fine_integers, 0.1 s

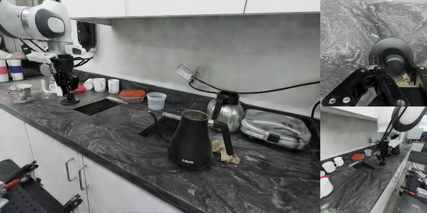R 394 191 125, 0 0 -100, -4 100 0, 37. Camera 13 -492 352, 81 47 -35, 52 -85 6
39354,19098,12470,-569,31385,-45,3740

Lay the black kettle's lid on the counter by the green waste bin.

39472,22558,10363,-267,31458,-25,0
